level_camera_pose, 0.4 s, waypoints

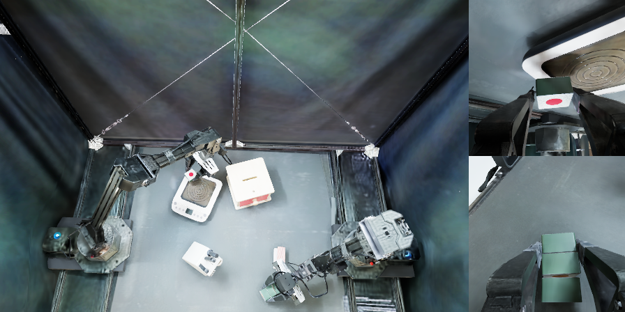R 142 1219 65, -74 55 -39, -47 0 88, 36. L -140 1183 492, -40 87 -29, 63 3 -77, 37. Camera 1254, 2 90 44, 100 -2 0
R535805266426555461453500588036 L465796373460587471563503423037

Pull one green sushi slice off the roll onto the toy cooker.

R535805266426555461453500588025 L467800372462588470563501423025
